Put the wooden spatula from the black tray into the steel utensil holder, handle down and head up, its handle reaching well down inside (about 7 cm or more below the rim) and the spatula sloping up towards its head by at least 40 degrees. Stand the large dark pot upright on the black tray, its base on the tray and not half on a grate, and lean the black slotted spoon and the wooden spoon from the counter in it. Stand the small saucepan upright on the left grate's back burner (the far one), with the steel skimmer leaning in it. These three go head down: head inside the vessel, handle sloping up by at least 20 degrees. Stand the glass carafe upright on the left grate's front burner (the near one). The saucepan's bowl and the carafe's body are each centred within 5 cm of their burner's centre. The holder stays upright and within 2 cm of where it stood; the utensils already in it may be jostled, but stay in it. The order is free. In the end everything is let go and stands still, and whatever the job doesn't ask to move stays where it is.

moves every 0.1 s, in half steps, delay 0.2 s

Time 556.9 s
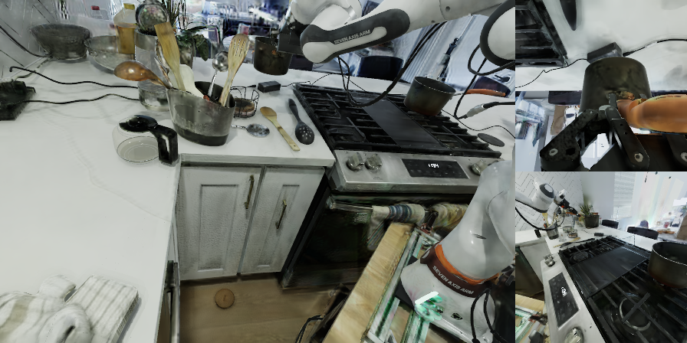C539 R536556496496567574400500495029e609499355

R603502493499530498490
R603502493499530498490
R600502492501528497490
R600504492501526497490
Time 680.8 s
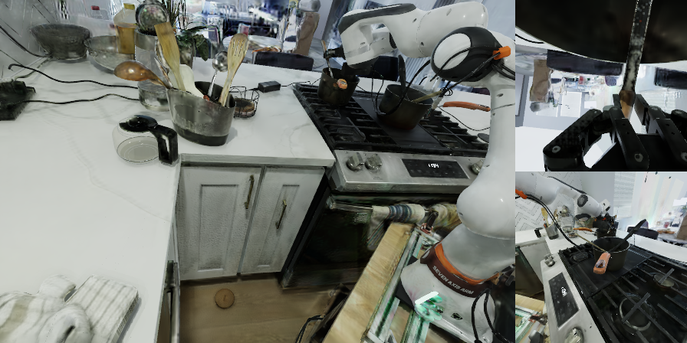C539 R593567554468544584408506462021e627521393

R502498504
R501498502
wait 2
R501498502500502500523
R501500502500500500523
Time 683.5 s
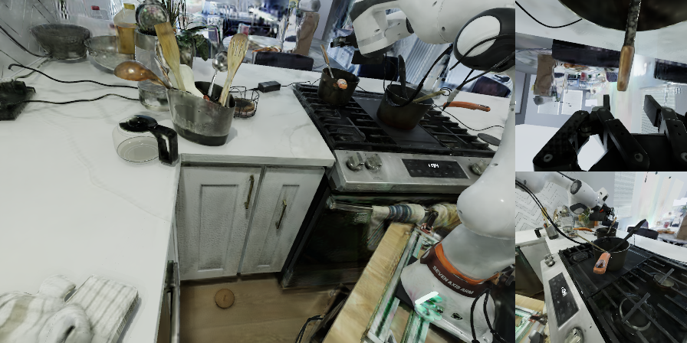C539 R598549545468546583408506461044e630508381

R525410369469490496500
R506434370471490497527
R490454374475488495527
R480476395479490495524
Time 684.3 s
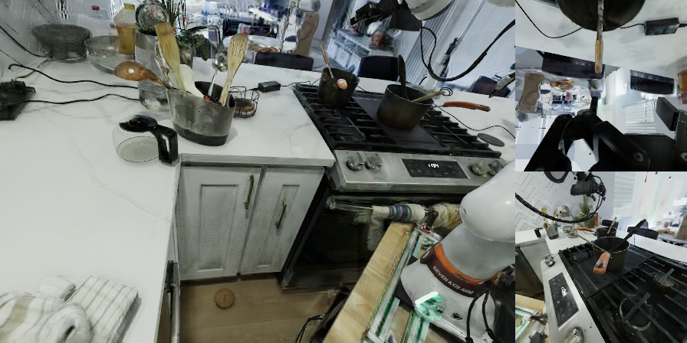C539 R599528517462562569413501451071e635493356

R446512395489486492500
R444512394489486492500
R457508414491490496500
R457508414493490495500
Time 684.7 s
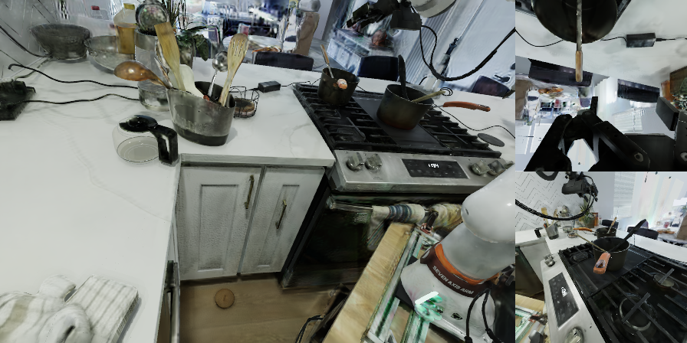C539 R591529504460567562416501445071e636490348

R456510413492490493500
R448512406491488491500
R458508421492490493500
R457508419493490495500
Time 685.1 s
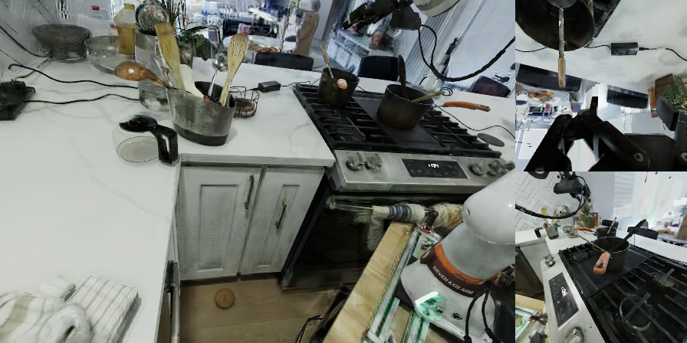C539 R584530494458570558419501441071e637489341

R457508414492490493500
R450510406492488493500
R459506422494492494500
R458506421494490494500
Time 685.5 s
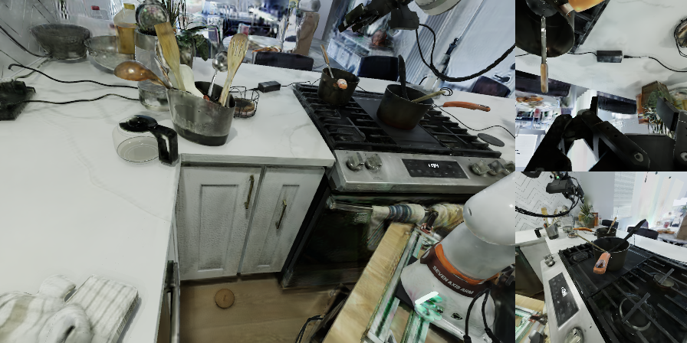C539 R578532484457573554422500437071e638488335

R458508416494490492500
R451510408491488491500
R462506425494492492500
R461504421494492492500
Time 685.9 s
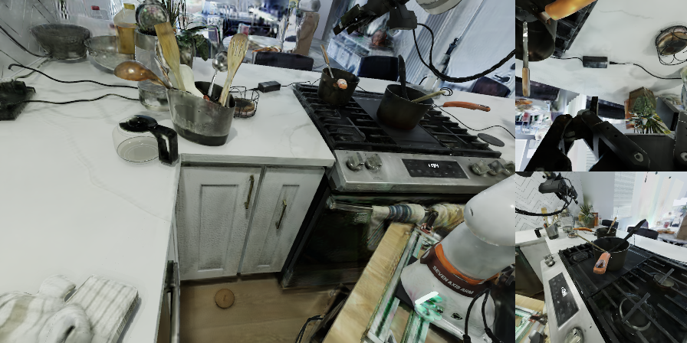C539 R571533474456575549426500433071e639488330

R460506420494490492500
R452508410492488493500
R462506428494492494500
R461506426494492494500
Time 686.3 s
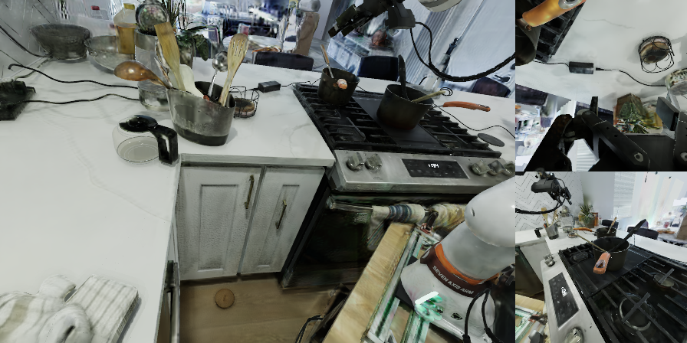C539 R565533466455577545429500430071e640488326

R459508422495490491500
R450510414494488492500
R461506430496492493500
R456508430496492493500
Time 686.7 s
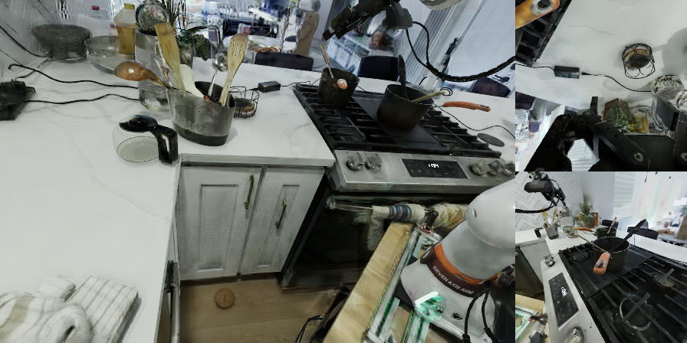C539 R557535455455580540433499426071e641488322

R454510430495492491500
R444514424495490491500
R456510439496492493500
R451512442499492494500
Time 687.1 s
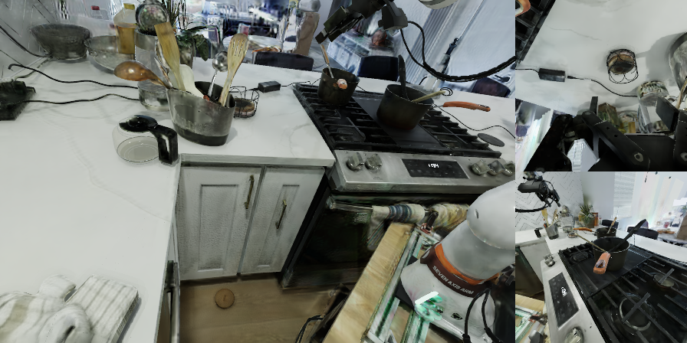C539 R550536446455581536436499423071e641488320

R448514441498492492500
R437516436498492492500
R450512448499494494500
R445514448499492494500
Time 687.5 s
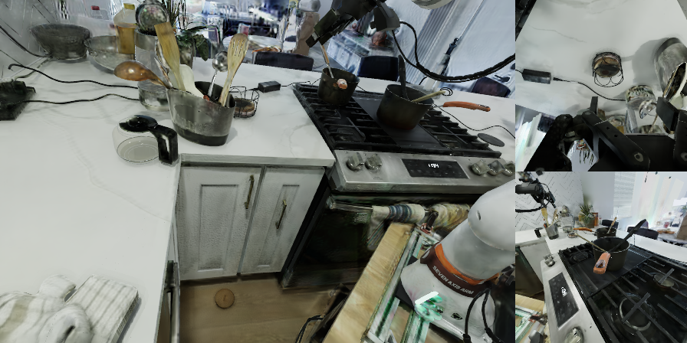C539 R541538438455583533439499420071e641489319

R442516450499492494500
R432518444499490494500
R443516456499494494500
R438518456499492494500
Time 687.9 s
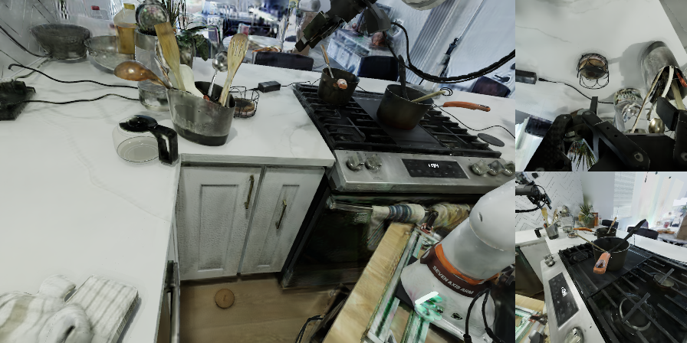C539 R534540431455584531443499418071e640489318

R432518457499492494500
R420518452499490494500
R433512463500492496500
R427508464500492496500
